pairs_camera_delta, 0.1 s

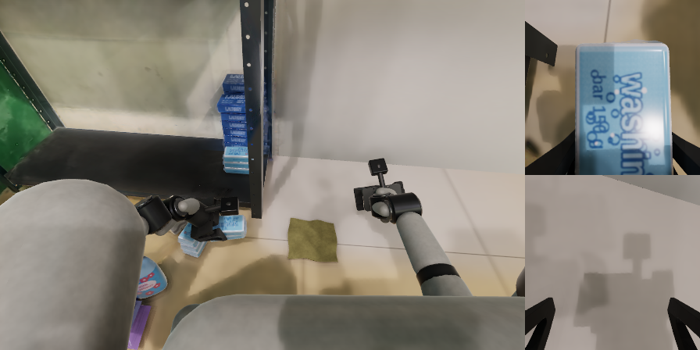R 349 58 815, 14 -6 99, 97 -17 -15, 89. L -110 152 727, 50 51 70, 6 79 -61, 52. Base. Camera 662, 0 -69 -73

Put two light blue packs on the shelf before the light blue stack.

R: rotation rx=+0.1 ry=+0.0 rz=-0.1 | L: position x=-12 y=-39 z=+4 rotation rx=+2.6 ry=+3.1 rz=+3.2 grip=-41 | base forward=+0 left=+0 turn_left=+0.0
